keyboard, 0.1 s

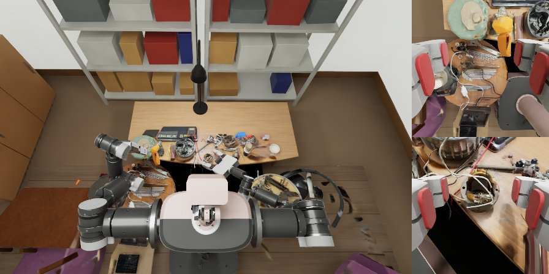R 40 1439 582, -50 66 56, 72 -4 69, 106. L -398 1183 510, 1 96 30, 100 0 -4, 106. Camera 1494, 1 89 46, 100 -1 0

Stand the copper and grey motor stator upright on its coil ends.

R> d2 r5 s2 x1 L> x1
